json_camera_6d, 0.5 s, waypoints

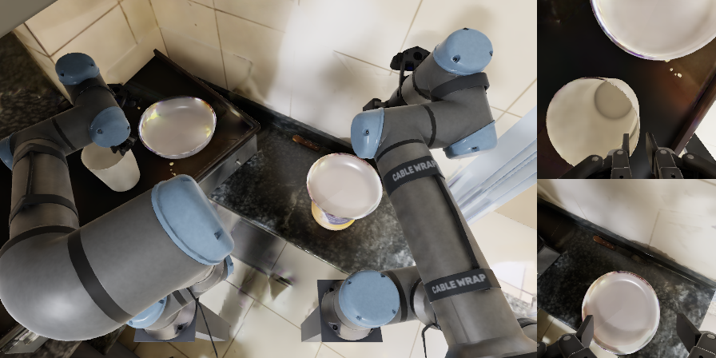R 297 -145 788, -3 17 98, 100 4 2, 87. L -431 -84 898, -15 45 88, 95 30 0, 22. Camera 1134, -1 -49 -87
{"right": {"position": [0.297, -0.145, 0.788], "rotation": [0.040, -0.984, 0.172, 0.999, 0.044, 0.021], "gripper": 0.087}, "left": {"position": [-0.431, -0.084, 0.898], "rotation": [0.264, -0.842, 0.470, 0.953, 0.302, 0.004], "gripper": 0.022}}

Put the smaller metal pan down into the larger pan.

{"right": {"position": [0.363, -0.029, 0.963], "rotation": [0.200, -0.884, 0.423, 0.945, 0.287, 0.154], "gripper": 0.087}, "left": {"position": [-0.431, -0.085, 0.898], "rotation": [0.264, -0.842, 0.470, 0.953, 0.302, 0.005], "gripper": 0.022}}
